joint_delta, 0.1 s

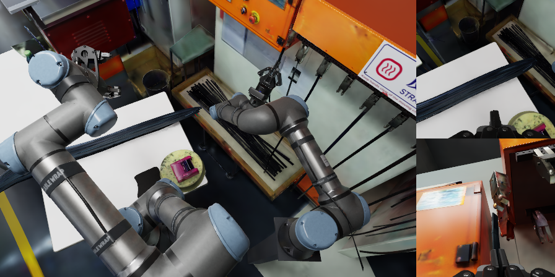R joints -64 -169 -55 117 60 -59, 720 -264 332, 44 -35 83, -62 -79 0, 6. L joints -45 -53 -111 -85 70 42, 375 366 524, 48 -1 -88, -1 -100 1, 0. Camera -137 39 1172, 48 1 -88, 2 -100 0

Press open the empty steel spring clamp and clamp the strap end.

R499500500500501500494 L484477515522488469500
